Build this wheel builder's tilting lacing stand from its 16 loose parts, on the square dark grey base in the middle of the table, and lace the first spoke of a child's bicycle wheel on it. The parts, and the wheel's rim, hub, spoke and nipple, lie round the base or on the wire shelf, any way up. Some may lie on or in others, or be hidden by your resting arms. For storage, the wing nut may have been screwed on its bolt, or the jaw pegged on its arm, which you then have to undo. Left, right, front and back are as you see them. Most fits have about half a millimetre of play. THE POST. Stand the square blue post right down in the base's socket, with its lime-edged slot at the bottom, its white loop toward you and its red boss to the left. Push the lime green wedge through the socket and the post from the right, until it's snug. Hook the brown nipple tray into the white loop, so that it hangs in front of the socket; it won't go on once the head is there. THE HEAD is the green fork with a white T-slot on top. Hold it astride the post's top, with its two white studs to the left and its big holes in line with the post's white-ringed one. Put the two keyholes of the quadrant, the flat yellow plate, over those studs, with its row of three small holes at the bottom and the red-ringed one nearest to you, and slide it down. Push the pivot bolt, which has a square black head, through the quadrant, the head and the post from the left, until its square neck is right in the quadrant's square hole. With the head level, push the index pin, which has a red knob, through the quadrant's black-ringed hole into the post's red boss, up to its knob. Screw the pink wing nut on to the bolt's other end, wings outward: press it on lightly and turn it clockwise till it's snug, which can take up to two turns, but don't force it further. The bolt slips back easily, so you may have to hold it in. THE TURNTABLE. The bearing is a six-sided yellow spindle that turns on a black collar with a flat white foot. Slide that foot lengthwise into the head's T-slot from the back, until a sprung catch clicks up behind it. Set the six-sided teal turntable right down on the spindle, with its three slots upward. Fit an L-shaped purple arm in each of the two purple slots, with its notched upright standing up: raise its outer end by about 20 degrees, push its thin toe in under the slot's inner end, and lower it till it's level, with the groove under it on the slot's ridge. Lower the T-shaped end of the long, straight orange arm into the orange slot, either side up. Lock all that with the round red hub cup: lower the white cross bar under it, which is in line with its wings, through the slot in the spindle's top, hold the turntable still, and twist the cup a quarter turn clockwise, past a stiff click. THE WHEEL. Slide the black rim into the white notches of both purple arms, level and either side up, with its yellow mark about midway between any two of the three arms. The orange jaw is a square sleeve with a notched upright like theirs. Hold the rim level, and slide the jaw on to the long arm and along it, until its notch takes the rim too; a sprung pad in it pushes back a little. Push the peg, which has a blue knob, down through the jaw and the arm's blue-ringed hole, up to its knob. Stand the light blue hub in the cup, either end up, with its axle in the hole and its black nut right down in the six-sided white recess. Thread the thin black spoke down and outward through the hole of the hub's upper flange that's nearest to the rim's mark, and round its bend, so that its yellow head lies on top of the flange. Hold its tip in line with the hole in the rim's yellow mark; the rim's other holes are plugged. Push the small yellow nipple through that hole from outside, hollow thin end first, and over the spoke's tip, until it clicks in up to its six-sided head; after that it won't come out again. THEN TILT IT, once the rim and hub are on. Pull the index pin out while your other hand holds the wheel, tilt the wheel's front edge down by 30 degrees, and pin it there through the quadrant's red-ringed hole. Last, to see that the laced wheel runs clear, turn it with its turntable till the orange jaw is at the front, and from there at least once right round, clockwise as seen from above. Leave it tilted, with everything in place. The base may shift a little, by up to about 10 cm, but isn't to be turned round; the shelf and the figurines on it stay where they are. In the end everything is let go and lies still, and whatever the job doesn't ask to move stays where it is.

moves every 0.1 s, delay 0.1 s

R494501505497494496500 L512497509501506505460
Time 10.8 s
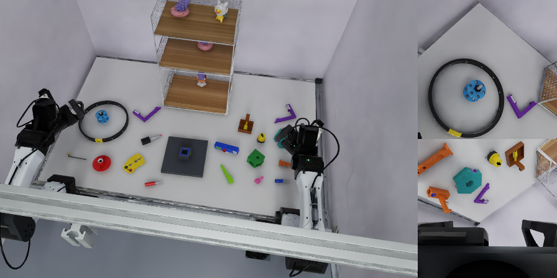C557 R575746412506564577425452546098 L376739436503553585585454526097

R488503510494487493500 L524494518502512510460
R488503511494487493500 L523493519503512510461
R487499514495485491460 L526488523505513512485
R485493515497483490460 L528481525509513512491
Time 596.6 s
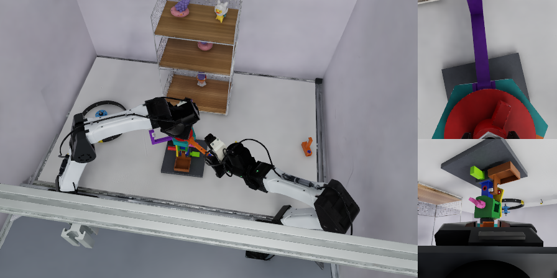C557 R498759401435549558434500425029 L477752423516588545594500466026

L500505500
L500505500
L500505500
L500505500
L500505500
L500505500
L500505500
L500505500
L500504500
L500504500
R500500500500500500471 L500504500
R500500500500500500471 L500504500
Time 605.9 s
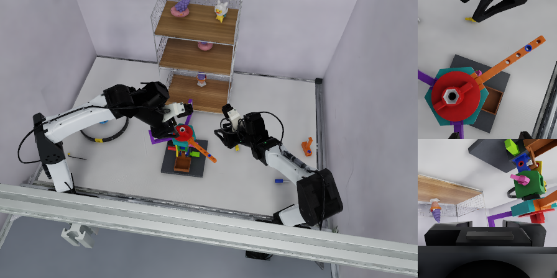C557 R511753426436549559427482435043 L473730408554583514524501403043

R549524519494517488500 L498439499505481475500
R549522516494516488500 L497440500505481475500
R550521514493516488500 L500444500504482475500
R551522512493516488500 L503447499504483475500
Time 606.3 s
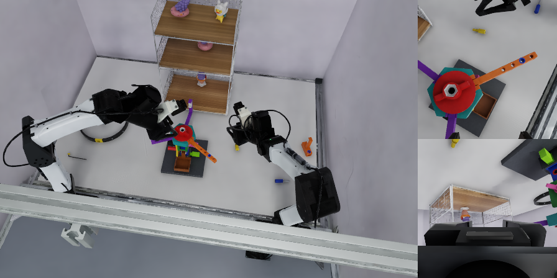C557 R524759433450556566416486448043 L472723405560577523538498407043

R551522510492516488500 L505450499503483475500
R552523506492516488500 L517460501503483474500
R553522504491516488500 L528468503504483473500
R554522502491516488500 L537475505504483472500
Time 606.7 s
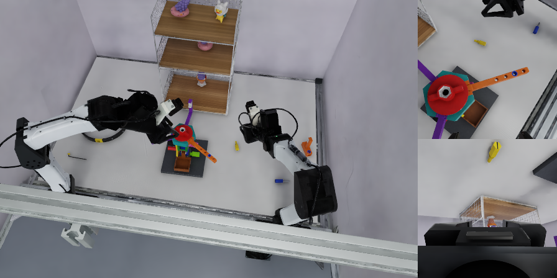C557 R537764437466564569408492462043 L474721402564571530548493413043

R554521499491516488500 L542477505504483471500
R554521497490516488500 L545477505504483469500
R554520494490515488500 L547480505504482469500
R553520491489515488500 L542486500503484471500
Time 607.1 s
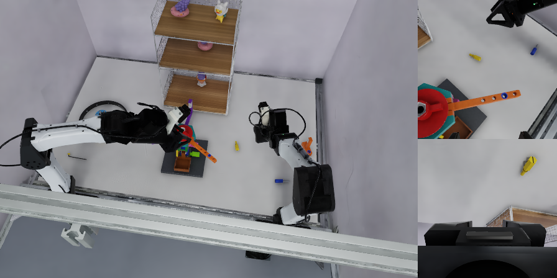C557 R554769438484571568402499478043 L485728400569561538557486419043

R553520488489514488500 L538488497502485473500
R552519486488514488500 L533490494501486474500
R541516487490511490500 L526482497501488477500
R540515485489511491500 L522485495501488477500
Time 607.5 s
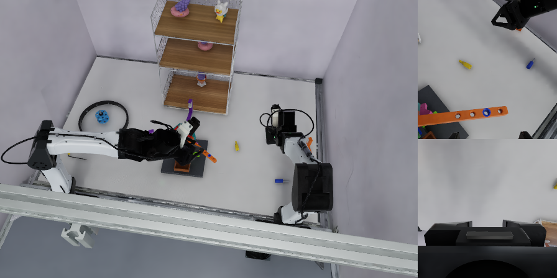C557 R566773437498576565401506490043 L493737396571555544562481424043

R540515482488511491500 L520488493500488477500
R547517479487512490500 L520495489500488476500
R540515481488510491500 L518492491500489478500
R537515480488508493500 L516492490499488476500
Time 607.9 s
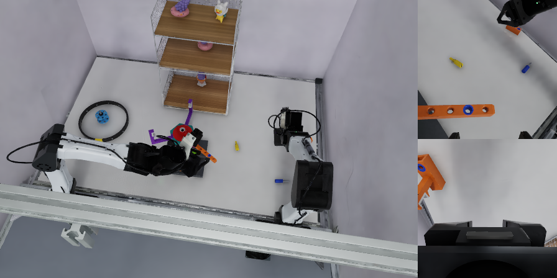C557 R577777434509580559401512499043 L498746391572551547564475428043

R534514480489506495500 L513490489498486472500
R537514480489506496500 L512492486497485470500
R533514482490503499500 L508498482496485470500
R525514486492499502500 L504498483495485469500
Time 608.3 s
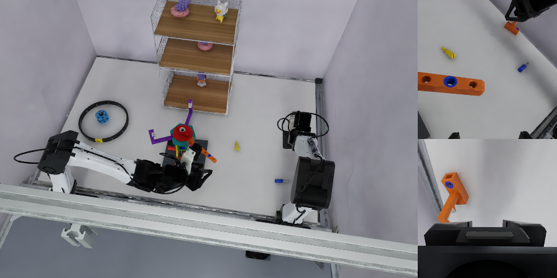C557 R587780431516584552401516506043 L500756384574544551566468433043

R518513489494496505500 L500494485494485469500
R509510491495495505500 L502482492495487472500
R512509493497494508500 L505472499497490478500
R515509494499493509500 L506466505498493483500
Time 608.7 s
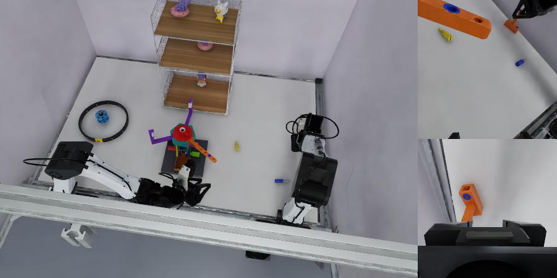C557 R594783429513586549401513504043 L499766377575536555566456439043

R517509493499494509500 L504467506500494486500
R512512494499494508500 L504469506500495488500
R504511498500494506500 L503470506500495489500
R502511500500495505500 L503471506500495489500
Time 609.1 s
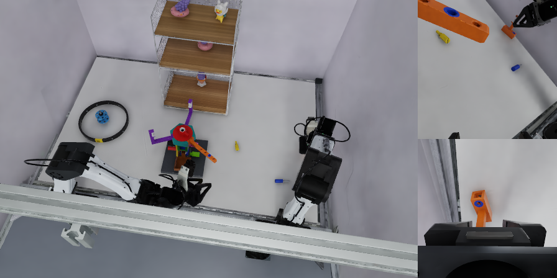C557 R600786428507587549400506502043 L499765378576534556565454440043

R503510500500497504500 L503471506500495489500
R504509500500498503500 L503471506500495489500
R505508500500499503500 L503473505500496490500
R506507500500499503500 L503476504500497492500
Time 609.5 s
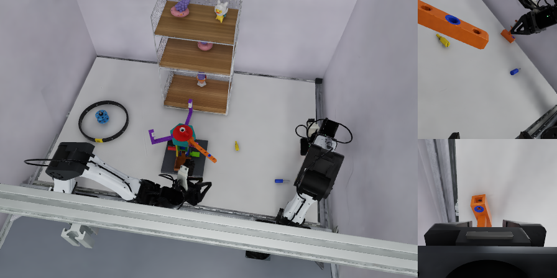C557 R601789428503587549400503500043 L499764378575532557565452441043

R506507500 L502480502500498494500
R504504499 L502483501500499496500
R502502499 L502486499500500497500
L503489499
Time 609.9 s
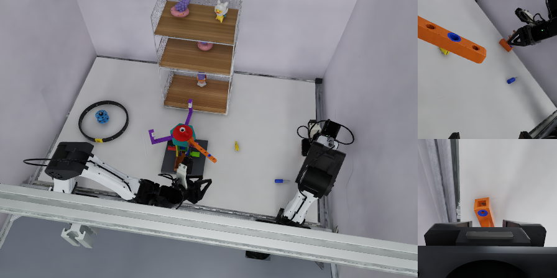C557 R602790428501587549400502499043 L499760379575528560564449443043

L502495499
R500501498
R500501498 L500503499
R500501498 L500503499
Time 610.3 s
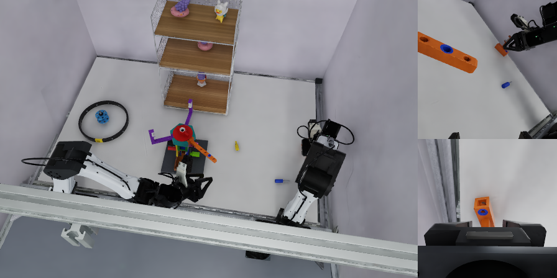C557 R602790428501587550400502499043 L500758379576526560563448443043

R500501498 L500503499
R499501498 L500503499
R499502498 L500503499
R498502498 L500503499
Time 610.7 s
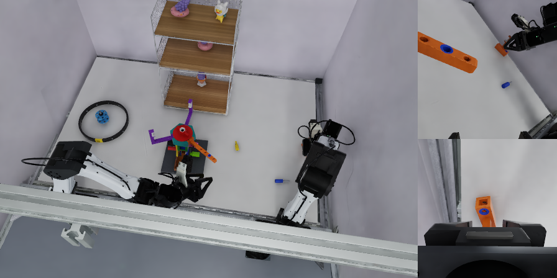C557 R603790429501586550400501499043 L500758379576526560563448443043

R499502498 L500503499
R499501498 L500503499
R499501498 L500503499
L500503499
L500503499
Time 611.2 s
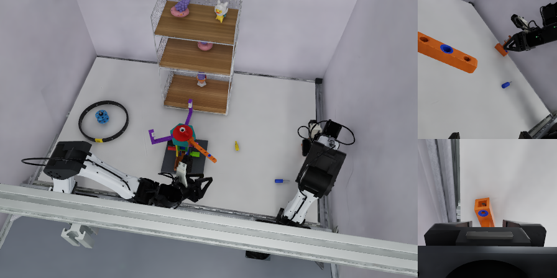C557 R602791428500587549400501499043 L500758379576526560563448443043

L500503499
L500502499
L500502499
L500502499
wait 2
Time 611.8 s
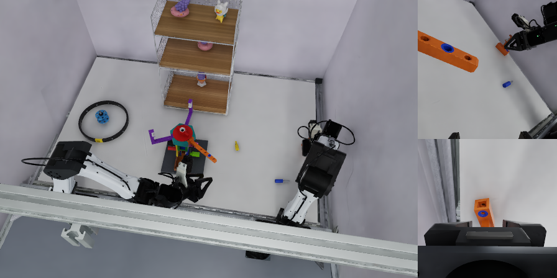C557 R602791428500587549400501499043 L500758379576527560564448443043

R501505504501500500500
R501509508
R502512511502501500500
R502509511503501499500
R501505512504500499500
R500504511503500499500
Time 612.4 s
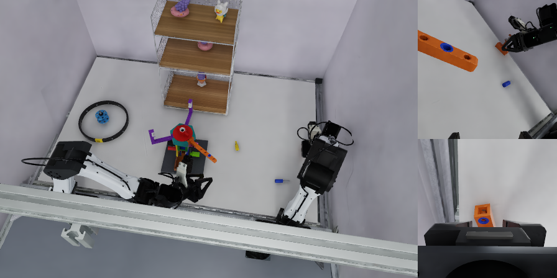C557 R603794429500588548400500499043 L500758379576527559563448443043

R498508509
R498509508
R498508509
R498507509
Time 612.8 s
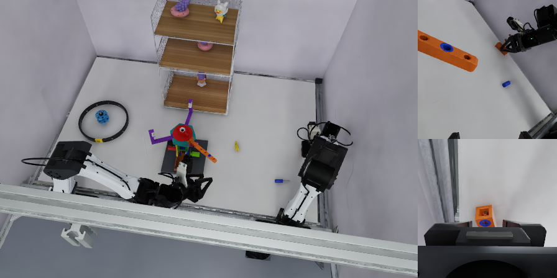C557 R603796430500587548400500499043 L500758379576527559563448443043

R498505508
R499503506
R499501504
R498501504
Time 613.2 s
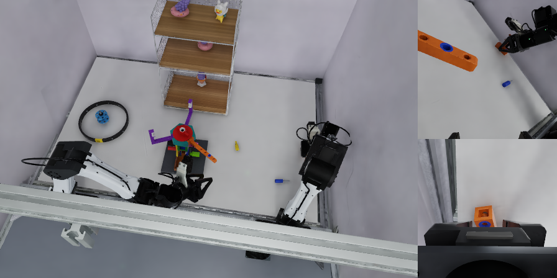C557 R603798431500587549400500498043 L500758379576527559563448442043

R498501503
R498501503
R498502502
R499503500
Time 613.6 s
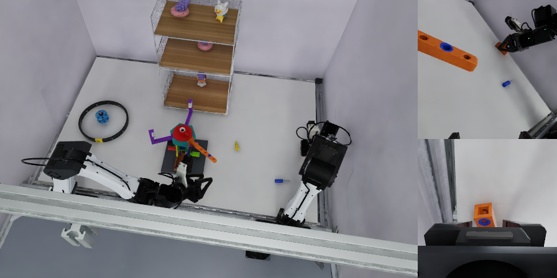C557 R603797432500586550400501498043 L500758379576527559563448442043

R499503499
R499504497
R499504496
R500503496
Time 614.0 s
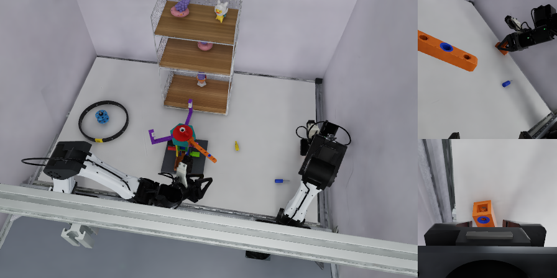C557 R603797433500586551400501499043 L500758379576527559563448442043

R500502498
hold
hold
hold
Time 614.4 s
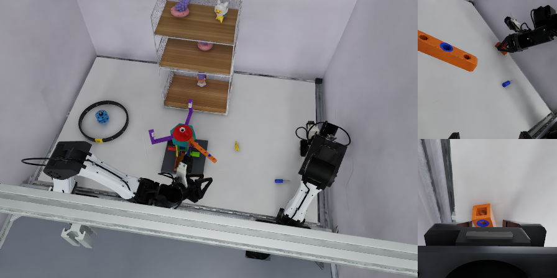C557 R603798432500586550400501499043 L500758379576527559563448442043

hold
R499502497498501501460
R498503494497501502460
R489491494496500503473
R480478494495500503479
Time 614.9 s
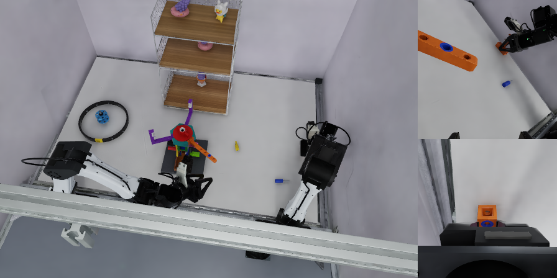C557 R603798432501587550400501500022 L500758379576527559563448442043

R476472494495499503479
R469466499497497502479
R468463505500496500490
R465463508502495500490
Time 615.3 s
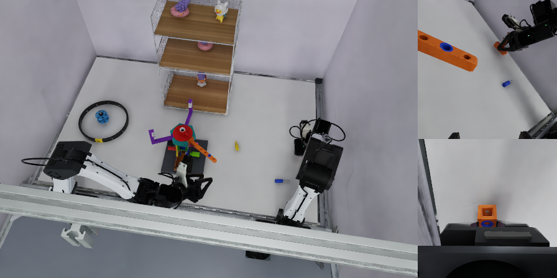C557 R593793430496589545400498496022 L500758379576527559563448442043

R476470506502496500490
R475471504502496500490
R473472503502496500490
R463470503502494500490
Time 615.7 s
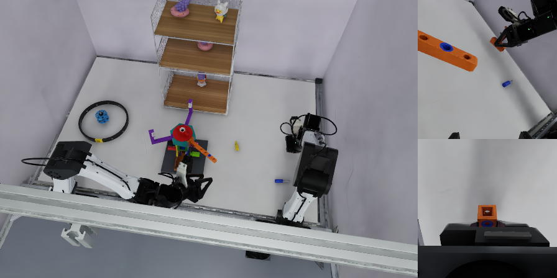C557 R584789430493590544401498490022 L500758379576527559563448442043

R471472504503495500490
R473472501503495500490
R473472498503496500490
R464470496502494500490
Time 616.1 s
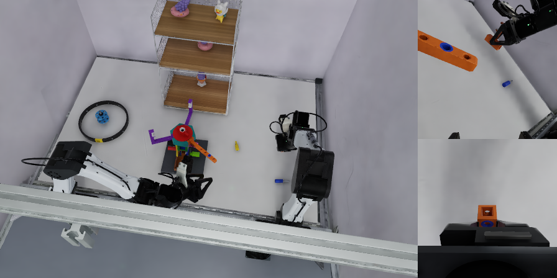C557 R574786430490590543402497482022 L500758379576527559563448442043

R471473498503495500490
R473474495502495500490
R474474493502495500490
R466472490502493500490
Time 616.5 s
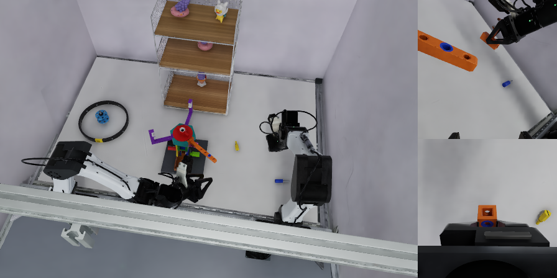C557 R563782427486590542403497474022 L500758379576527559563448442043

R472473493503495500490
R474473491503495500490
R475474488502496500490
R468472484502494500490
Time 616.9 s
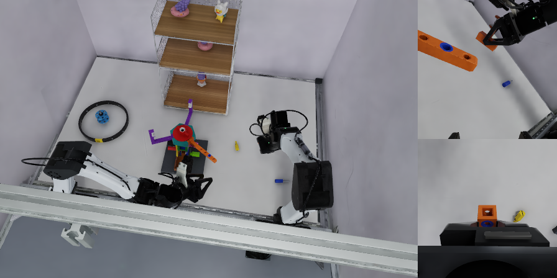C557 R553778423483590540406497466022 L500758379576527559563448442043

R475474489502495501490
R477474486502495501490
R478475484502495501490
R471474477502493500490
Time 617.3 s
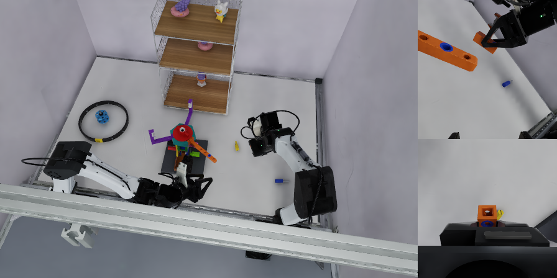C557 R544774417480590538409497458022 L500758379576527559563448442043

R477476483502494501490
R481477481502495501490
R482478478501495500490
R475475471502493500490
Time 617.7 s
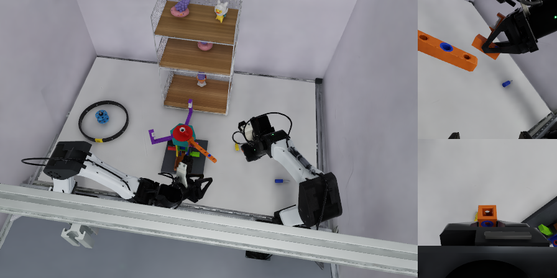C557 R536771411476590536413496451022 L500758379576527559563448442043

R473473466502491501490
R477473466502492501490
R481474466502492501490
R483476467502492501490
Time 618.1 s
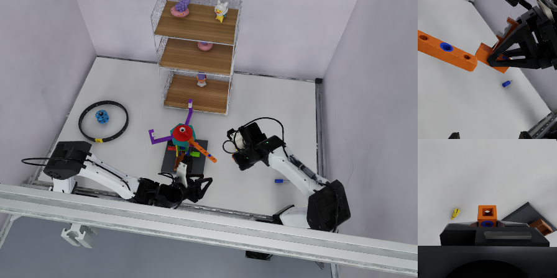C557 R527767399471590533420496440022 L500758379576527559563448442043

R485477470502492501490
R489478475502494502490
R492480481502496502490
R494481485503497502490
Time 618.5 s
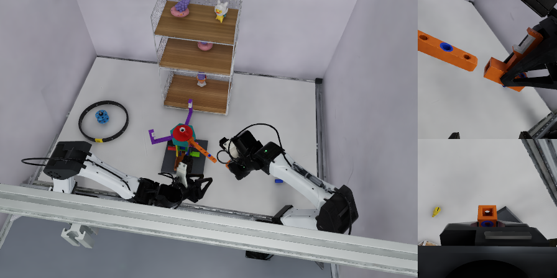C557 R521763389467590530427496431022 L500758379576527559563448442043

R495482490503498501490
R494483495503498501490
R493484500503499502490
R492485502503499502490
